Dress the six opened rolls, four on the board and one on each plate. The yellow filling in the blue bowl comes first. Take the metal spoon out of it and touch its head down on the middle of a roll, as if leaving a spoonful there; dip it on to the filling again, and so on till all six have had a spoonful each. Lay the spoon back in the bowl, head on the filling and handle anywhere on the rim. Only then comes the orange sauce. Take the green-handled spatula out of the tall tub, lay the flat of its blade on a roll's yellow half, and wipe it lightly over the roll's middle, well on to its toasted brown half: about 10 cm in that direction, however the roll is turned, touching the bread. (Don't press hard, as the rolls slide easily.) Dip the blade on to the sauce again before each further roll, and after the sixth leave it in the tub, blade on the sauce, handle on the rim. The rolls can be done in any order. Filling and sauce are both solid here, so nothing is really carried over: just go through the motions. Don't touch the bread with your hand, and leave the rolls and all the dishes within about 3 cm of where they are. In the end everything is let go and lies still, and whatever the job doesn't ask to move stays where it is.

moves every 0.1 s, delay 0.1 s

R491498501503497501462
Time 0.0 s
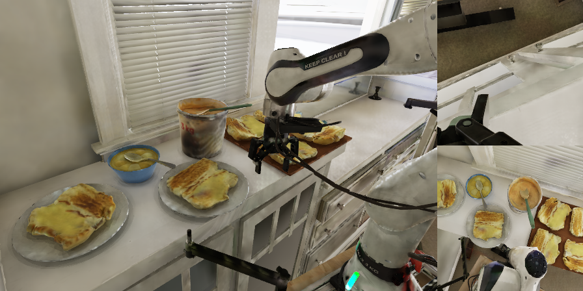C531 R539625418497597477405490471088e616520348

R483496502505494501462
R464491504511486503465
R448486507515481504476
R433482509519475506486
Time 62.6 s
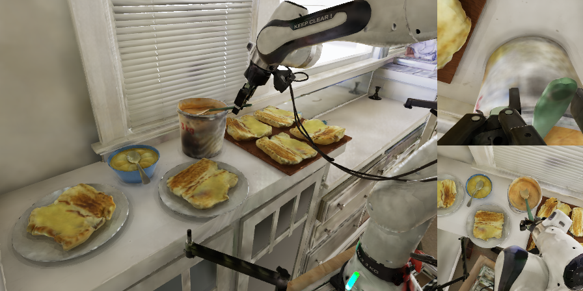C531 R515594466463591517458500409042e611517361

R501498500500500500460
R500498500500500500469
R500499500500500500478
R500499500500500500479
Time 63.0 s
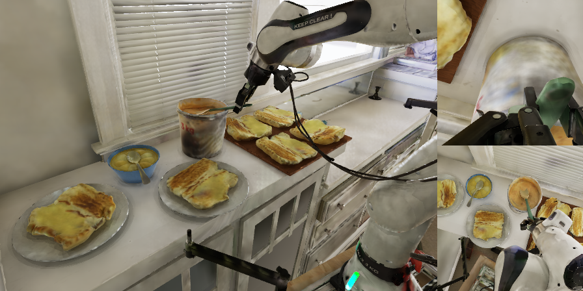C531 R515594466463591517458500409021e611517361

R500499500500500500479
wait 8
R501491499
R500482499
R499463496500499499490
R497449493
R490435482500498498490
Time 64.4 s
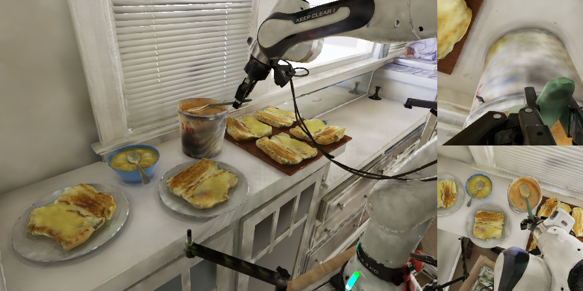C531 R514587466462591517459500409021e612517360

R484427472501497498490
R468437451502494497490
R456451435503491496490
R446479423504490495490
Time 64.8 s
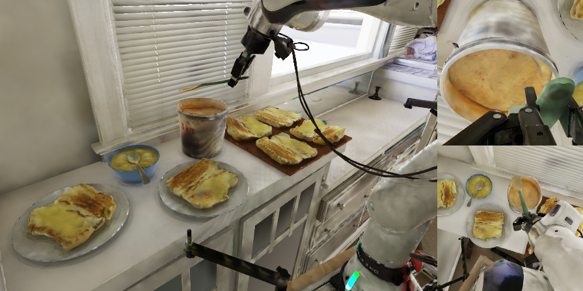C531 R507567456459590515465500406021e614518357

R442502418505489495490
R443524420505489495490
R443536423505489496490
R443547429506490497490
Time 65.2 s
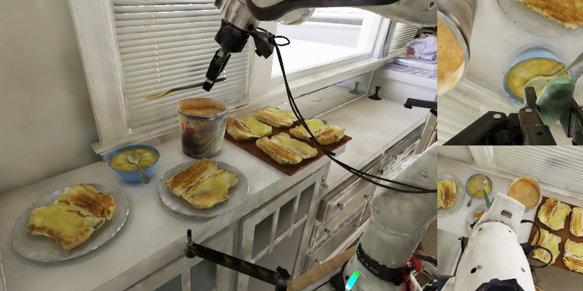C531 R489564429460591511479503402021e614518354

R442554432506490498490
R442560435506490499490
R441563435506490499490
R441567437506491499490
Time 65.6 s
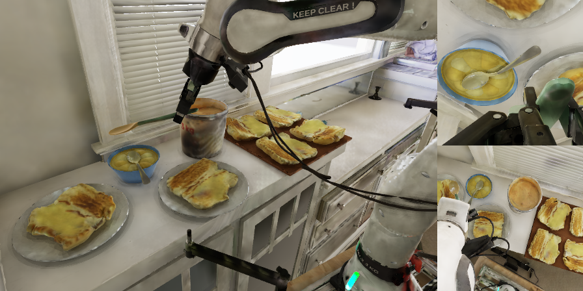C531 R471577405459591509493507401021e610518355

R440568437506490500490
R444566443504491500490
R447563449503491501490
R455556460502493501490
